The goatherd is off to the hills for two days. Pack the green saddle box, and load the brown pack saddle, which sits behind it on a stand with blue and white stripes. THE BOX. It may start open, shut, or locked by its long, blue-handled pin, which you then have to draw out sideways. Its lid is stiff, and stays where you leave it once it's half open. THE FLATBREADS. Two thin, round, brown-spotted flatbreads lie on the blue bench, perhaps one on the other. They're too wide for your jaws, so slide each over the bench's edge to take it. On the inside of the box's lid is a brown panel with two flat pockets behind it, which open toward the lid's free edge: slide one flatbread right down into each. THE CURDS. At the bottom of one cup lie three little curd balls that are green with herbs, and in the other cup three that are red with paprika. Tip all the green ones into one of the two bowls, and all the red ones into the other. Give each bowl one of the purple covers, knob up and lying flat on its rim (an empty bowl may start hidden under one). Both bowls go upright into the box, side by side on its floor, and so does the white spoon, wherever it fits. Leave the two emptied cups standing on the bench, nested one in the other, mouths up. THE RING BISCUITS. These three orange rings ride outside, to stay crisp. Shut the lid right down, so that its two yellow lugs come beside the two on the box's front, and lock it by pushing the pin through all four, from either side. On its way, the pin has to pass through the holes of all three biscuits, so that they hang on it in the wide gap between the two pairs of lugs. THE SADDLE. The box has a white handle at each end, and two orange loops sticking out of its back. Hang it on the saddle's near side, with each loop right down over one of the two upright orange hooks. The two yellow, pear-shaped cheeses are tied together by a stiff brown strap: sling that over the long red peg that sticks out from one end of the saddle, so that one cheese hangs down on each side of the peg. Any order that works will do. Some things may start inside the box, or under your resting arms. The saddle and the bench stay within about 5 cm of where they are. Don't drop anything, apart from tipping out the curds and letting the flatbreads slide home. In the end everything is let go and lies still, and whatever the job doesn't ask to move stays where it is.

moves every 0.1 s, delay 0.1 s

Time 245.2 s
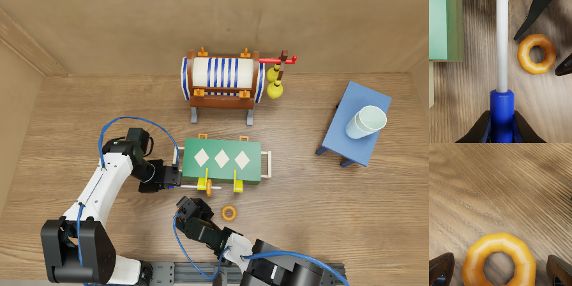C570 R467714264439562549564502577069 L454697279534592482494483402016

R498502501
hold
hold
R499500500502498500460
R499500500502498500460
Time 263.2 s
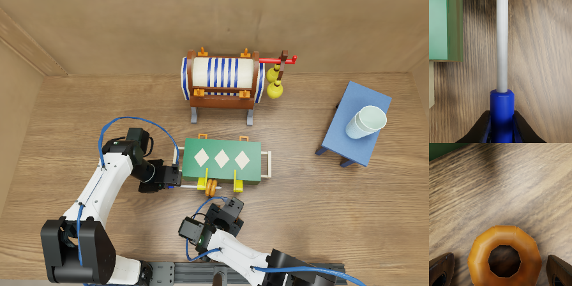C570 R506714261525587544587500451069 L454697279534592482494483402015

R505502501
R502501501
hold
hold
hold
R500499501501499500460
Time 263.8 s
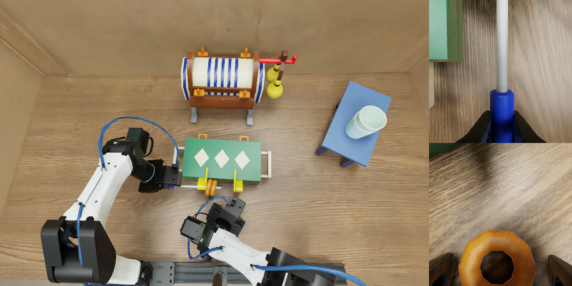C570 R507715261526586543587499451069 L454697279534592482494483402015

R500499501501499500460
R501499500501500500460
R500499500501500500460
R500499500501500501460
hold
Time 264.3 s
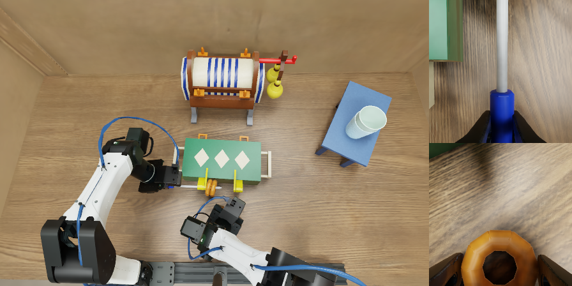C570 R507715261525586544587499451054 L454697279534592482494483402015

hold
hold
hold
hold
hold
hold
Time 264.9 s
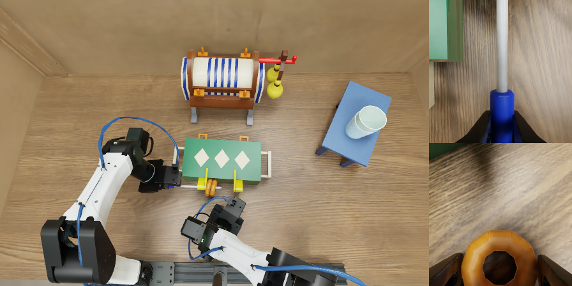C570 R507715261525586544587500451054 L454697279534592482494483402015

R495491498500499501490
R490483496501499503490
R489469497501499506490
R485456498502500509490
R488458502503502515490
R492467504503504518490
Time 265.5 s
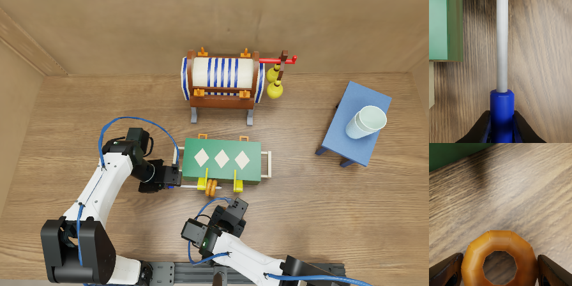C570 R508708260524586545588501452054 L454697279534592482494483402015

R497477503502505521490
R500485501501505522490
R498487501501505524490
R496487502500504525490
R496487503500504525490
